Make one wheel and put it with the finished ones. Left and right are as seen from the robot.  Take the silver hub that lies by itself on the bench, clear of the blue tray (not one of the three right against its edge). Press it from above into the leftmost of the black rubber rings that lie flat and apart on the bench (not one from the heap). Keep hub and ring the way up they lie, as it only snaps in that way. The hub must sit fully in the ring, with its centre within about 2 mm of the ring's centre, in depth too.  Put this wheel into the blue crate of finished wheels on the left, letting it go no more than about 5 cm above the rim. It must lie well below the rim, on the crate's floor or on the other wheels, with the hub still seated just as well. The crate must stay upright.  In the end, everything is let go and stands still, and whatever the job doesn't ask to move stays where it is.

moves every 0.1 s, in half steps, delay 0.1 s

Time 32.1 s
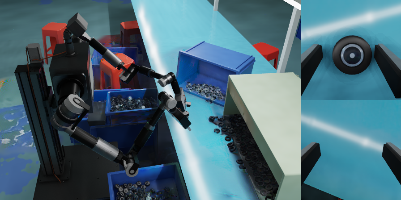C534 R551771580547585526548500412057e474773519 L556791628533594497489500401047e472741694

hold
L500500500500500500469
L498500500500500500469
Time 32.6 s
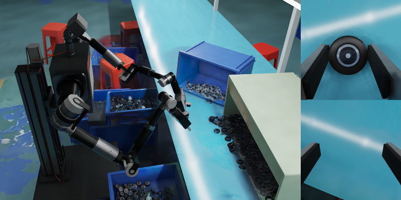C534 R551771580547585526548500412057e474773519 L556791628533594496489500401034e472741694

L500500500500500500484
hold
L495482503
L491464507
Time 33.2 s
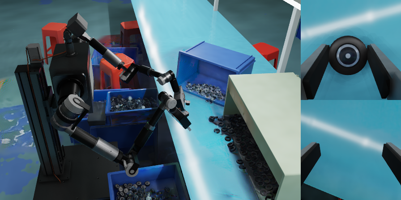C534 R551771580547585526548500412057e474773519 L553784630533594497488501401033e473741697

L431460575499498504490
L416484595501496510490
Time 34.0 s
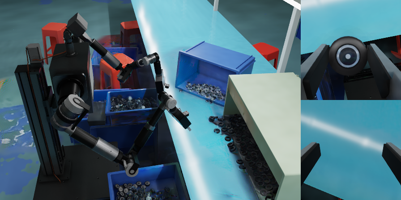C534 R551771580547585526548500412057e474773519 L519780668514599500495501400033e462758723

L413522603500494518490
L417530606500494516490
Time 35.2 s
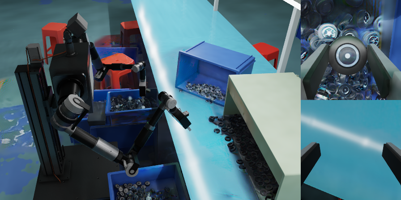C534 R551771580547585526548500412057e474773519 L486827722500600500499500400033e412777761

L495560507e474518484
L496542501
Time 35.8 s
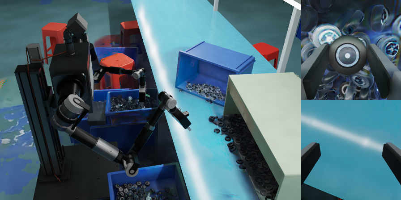C534 R551771580547585526548500412057e474773519 L486838725499600501500501400033e407780760

L500498500500502500522
L500496500500502500522
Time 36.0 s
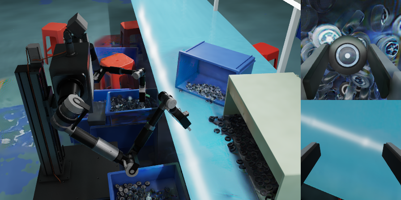C534 R551771580547585526548500412057e474773519 L486838724499600501500501400039e407780760

L500478500500500500508
L500460500
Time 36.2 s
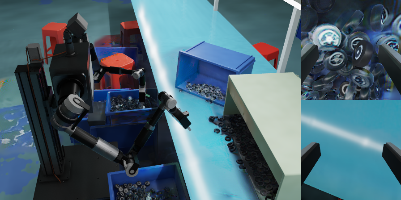C534 R551771580547585526548500412057e474773519 L485838724499600501499501400054e407780760

L502428498
L502404500
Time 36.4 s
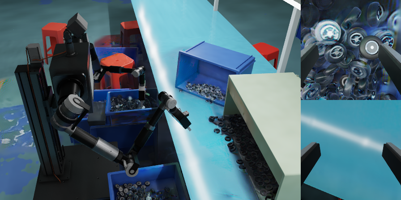C534 R551771580547585526548500412057e474773519 L485832724498600501499501400054e408779760

L506420501
L506444501
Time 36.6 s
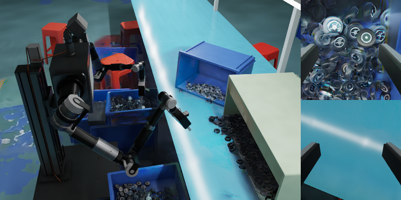C534 R551771580547585526548500412057e474773519 L485823724498600501499501400054e411778761

L502474500e509502491
L502492500e501506490
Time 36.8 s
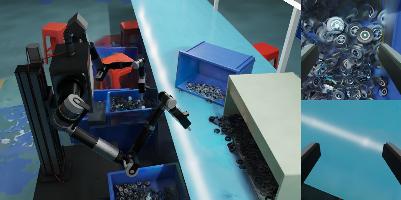C534 R551771580547585526548500412057e474773519 L485818724499600501499501400054e413777761

hold
hold
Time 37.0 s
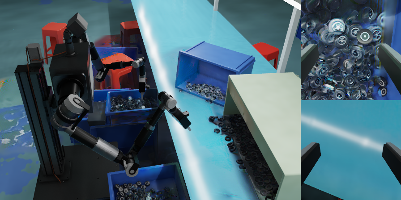C534 R551771580547585526548500412057e474773519 L486817725499600501499501400054e414777760

hold
hold
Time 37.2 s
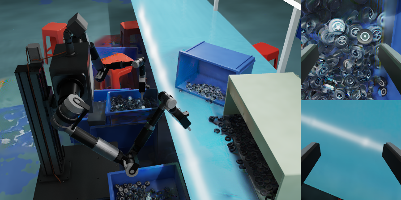C534 R551771580547585526548500412057e474773519 L486817725499600501499501400054e414777760

hold
hold
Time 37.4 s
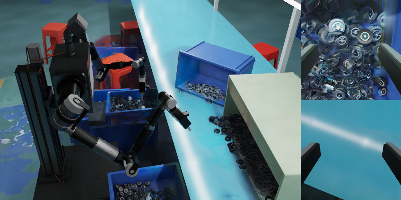C534 R551771580547585526548500412057e474773519 L486817725499600501499501400054e414777760

hold
hold
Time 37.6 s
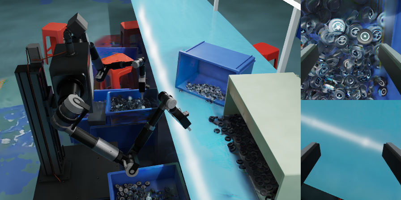C534 R551771580547585526548500412057e474773519 L486817725499600501499501400054e414777760

hold
hold
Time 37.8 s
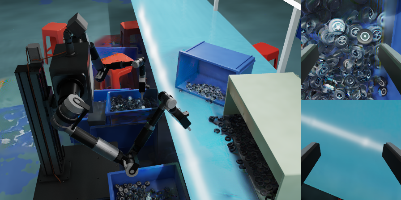C534 R551771580547585526548500412057e474773519 L486817725499600501499501400054e414777760

hold
hold
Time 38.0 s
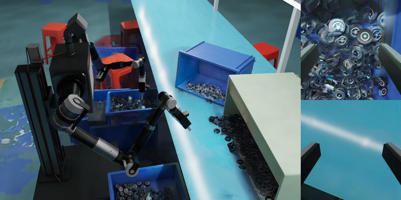C534 R551771580547585526548500412057e474773519 L486817725499600501499501400054e414777760

hold
hold
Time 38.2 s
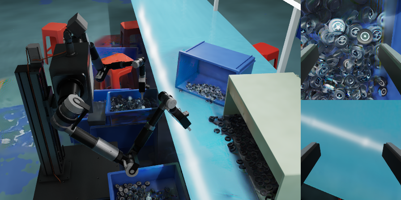C534 R551771580547585526548500412057e474773519 L486817725499600501499501400054e414777760

done
